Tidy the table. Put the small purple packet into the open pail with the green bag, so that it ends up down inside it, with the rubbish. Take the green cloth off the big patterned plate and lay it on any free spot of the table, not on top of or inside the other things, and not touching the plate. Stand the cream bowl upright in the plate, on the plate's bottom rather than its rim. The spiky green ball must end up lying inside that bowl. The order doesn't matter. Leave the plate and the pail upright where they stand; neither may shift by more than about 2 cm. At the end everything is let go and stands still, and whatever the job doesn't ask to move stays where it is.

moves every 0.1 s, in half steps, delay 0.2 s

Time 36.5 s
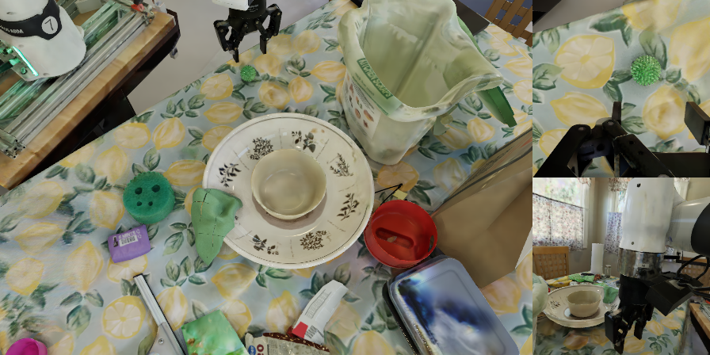C563 R490654405499600496593502537062e409505408

R489526523506512500500
R492528520504508501500
R495530515504506501500
R495530510
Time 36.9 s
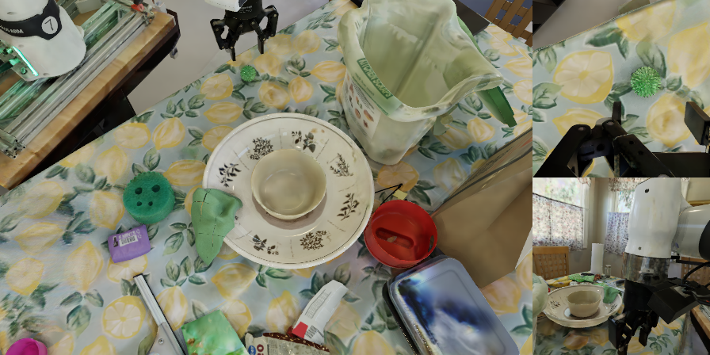C563 R489656407501600497595500531062e410505408

R496526508
R496520508
R496516508
R498512507
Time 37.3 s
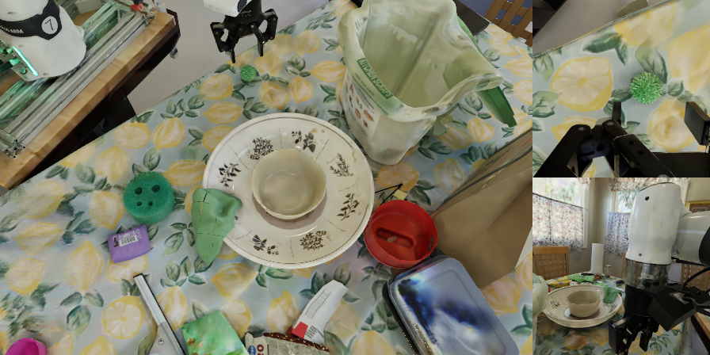C563 R488658408501600498596500530062e412506408

R498510505
R498510505
R498510505
R499508503
R501504502
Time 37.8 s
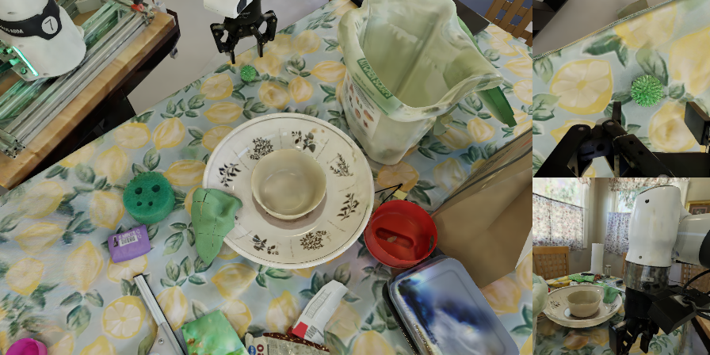C563 R488659408501600499596500529062e413506408

hold
hold
hold
hold
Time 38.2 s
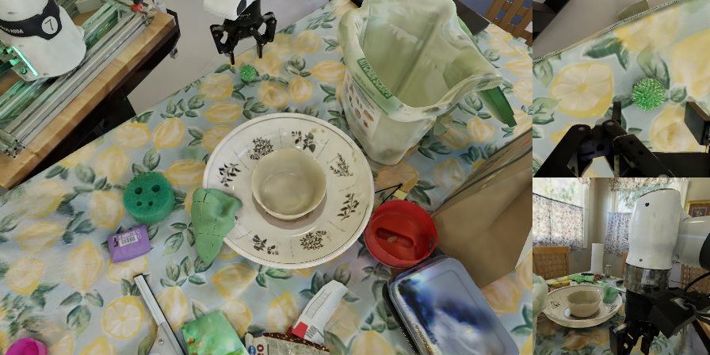C563 R488660409500600499596500529062e414507407

hold
R504520499
R504538499
R504546501
R503552501
R505548502
R504540501
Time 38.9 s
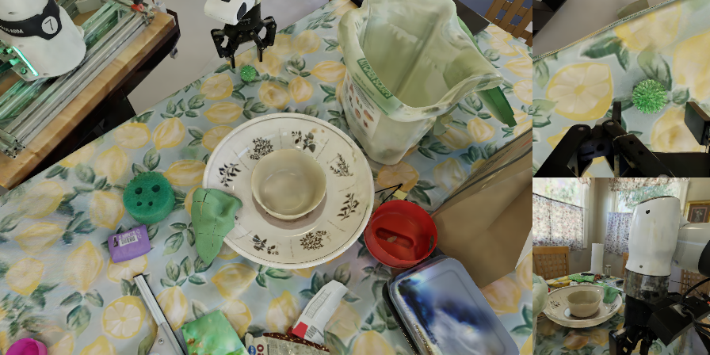C563 R488664409501600499596500529062e417509407

R506534500
R506526500
R504524501
R504522501
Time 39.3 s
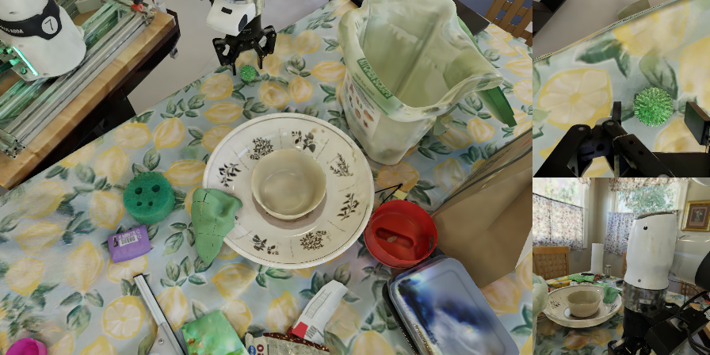C563 R488669409500600499596500529062e421512406

R503522501
R503518501
R502512499
R502508499501500502494
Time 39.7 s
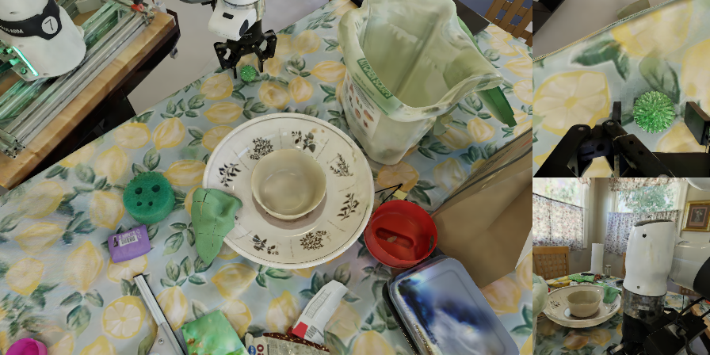C563 R488672409500600499596500529062e424514406

R502506499500500500494
R502504499500500500460
R500504500500500500460
R500502500500500500460
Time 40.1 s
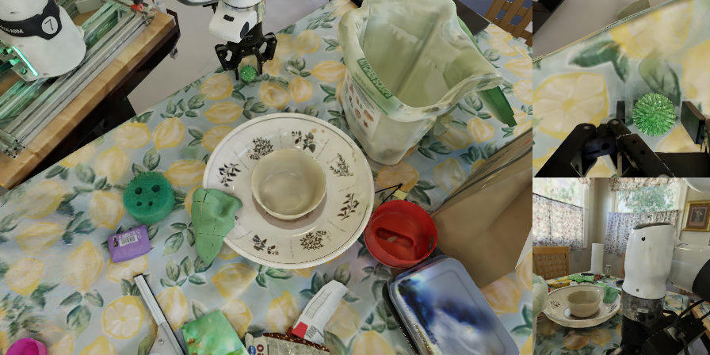C563 R489673409500600499596500529055e424514406

R500502500500500500460
R500502500500500500466
R500500500500500500468
R500500500500500500468
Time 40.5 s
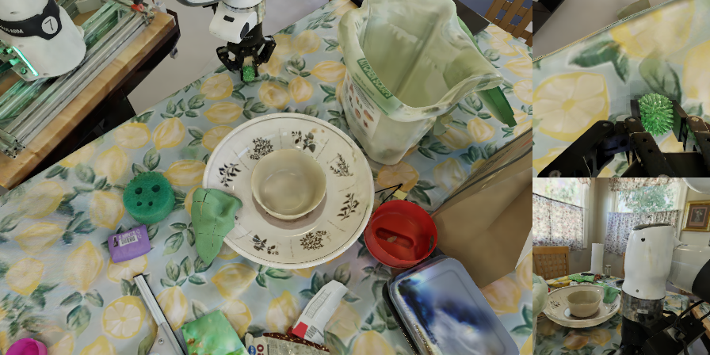C563 R489673409500600499596500529032e425514405

R500500500500500500468
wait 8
R500478500
R497458499
R500434489500508500490
R497412480501516502490
R496404461501524504490
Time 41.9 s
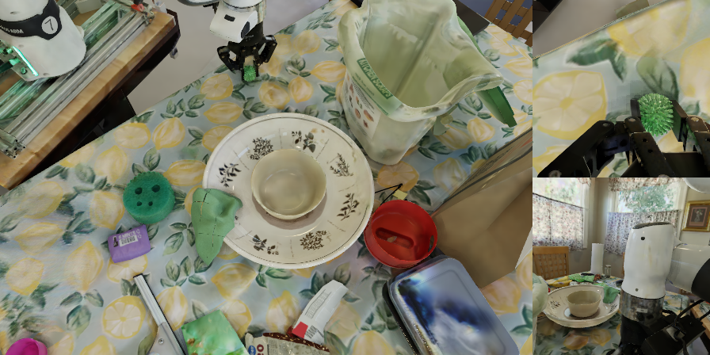C563 R490671408501600499596499529032e423513406

R495406444501528504490
R494416432501528504490
R497428427502528506490
R500440425504528505490
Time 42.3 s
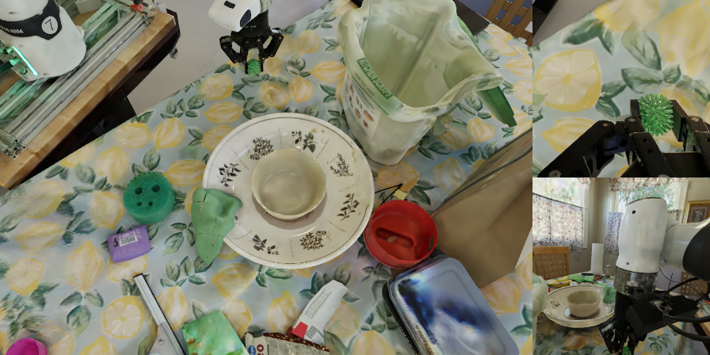C563 R493660401502600498599498515032e416509406

R503446422504528505490
R507454419504530505490
R508458418504530505490
R509462420504532505490
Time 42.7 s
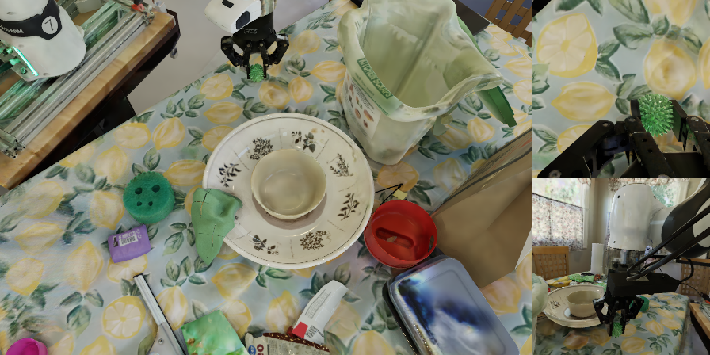C563 R495653388502600497600498500032e412506404

R511464419506532504490
R512470421506532504490
R515476420506532504490
R517482419506532504490
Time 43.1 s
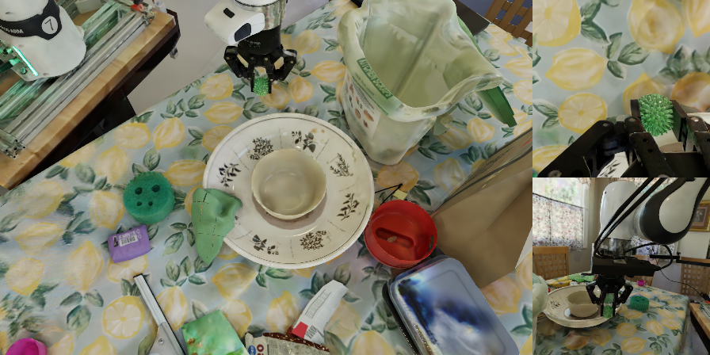C563 R497647374501600497599498484032e411506402

R520488420508532504490
R522494420508532504490
R522496420508534504490
R524500419508534504490
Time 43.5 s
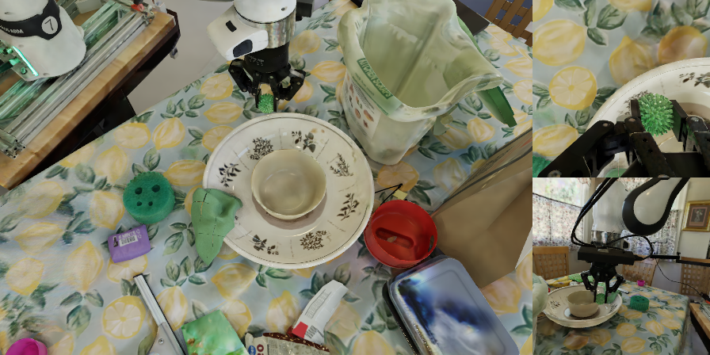C563 R500644360501600496595498469032e412508398

R524504419508532504490
R526508420508532504490
R526512420510532503490
R527520422510532503490
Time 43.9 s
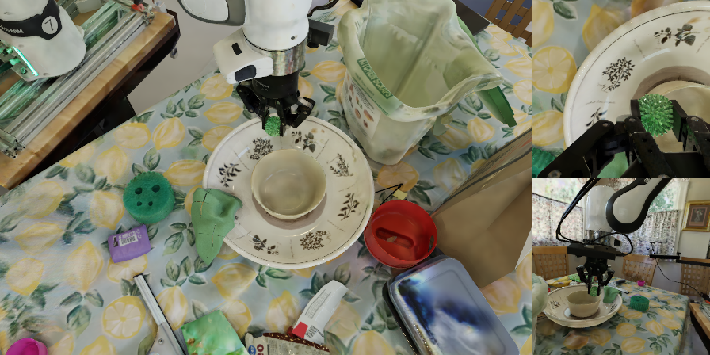C563 R503644347501600496590497456032e416511394

R527524422510532503490
R524536432510532503490
R523546440509530501490
R519562463509524501490
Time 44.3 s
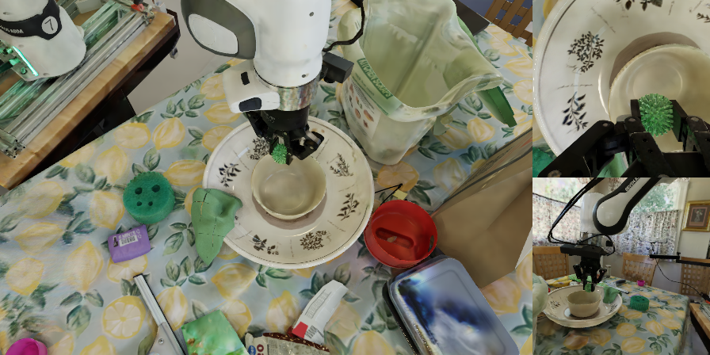C563 R506647332500600496580498441032e421517389

R513570484509516501490
R511556500509510501490
R510552505508506499490
R511544507506504498490
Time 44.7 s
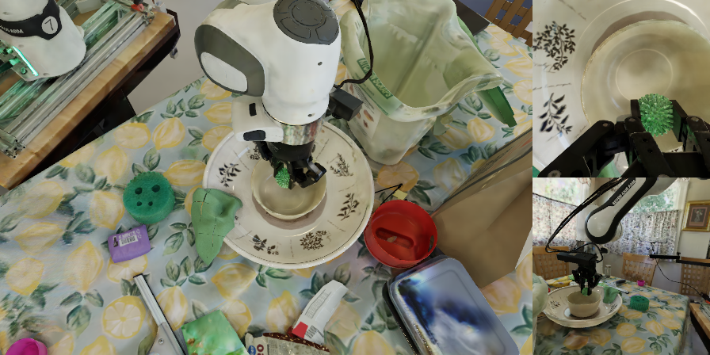C563 R507655327498600497575499434032e426523385

R509540507505504496490
R507536508505504496490
R507530508506502498490
R507524508506502498490
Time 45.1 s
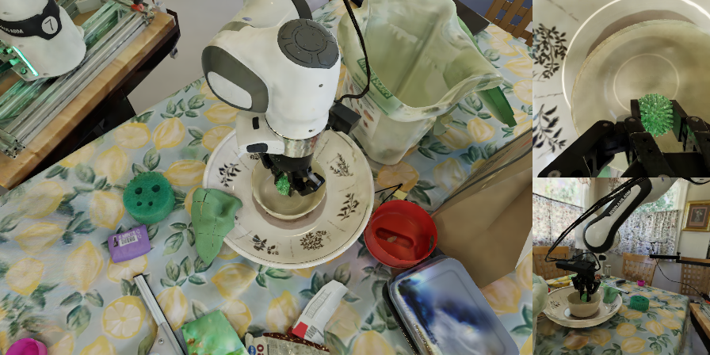C563 R508661327498600497574500433032e429527383

R507520508506502498490
R507520508505502496490
R507520508505502496490
R505520509505502496490
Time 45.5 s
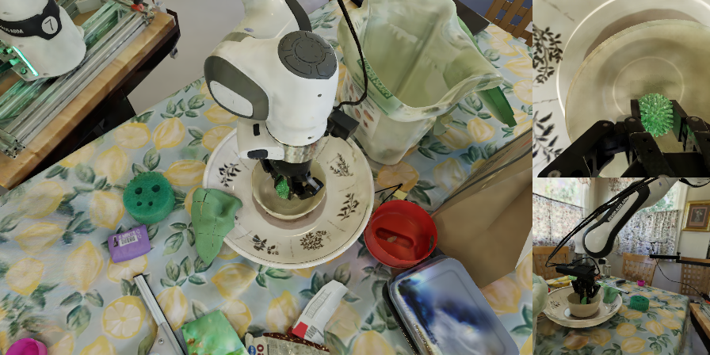C563 R508665326498600497574500433032e431530382

R505514509508502497490
R505508509508502497490
R507504508506502498490
R505502509506502498490
